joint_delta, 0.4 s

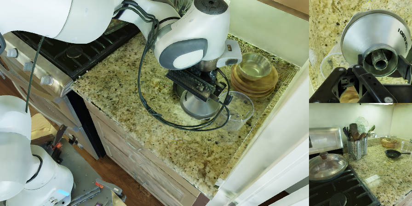R joints -34 -1 9 -128 3 136 -26, 512 -225 230, 14 -3 -99, 1 100 -3, 56. Camera 60 -422 852, 42 38 -83, 67 -74 0

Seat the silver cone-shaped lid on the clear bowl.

R506710488769409453540460
